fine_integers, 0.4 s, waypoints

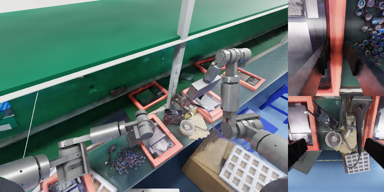R 577 -285 267, 12 8 -99, 54 -84 0, 96. L 435 11 29, 0 0 -100, -55 84 0, 26. Base. Camera 61 0 842, 69 0 -72, 0 -100 1
57728,-28521,26672,-29673,-8702,-2145,9600,43517,1128,2872,-8965,30097,19,2557,0,0,0

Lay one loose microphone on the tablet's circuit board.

57729,-28521,26672,-29675,-8702,-2135,9600,43521,1118,2904,-8943,30100,-2,2985,0,0,1
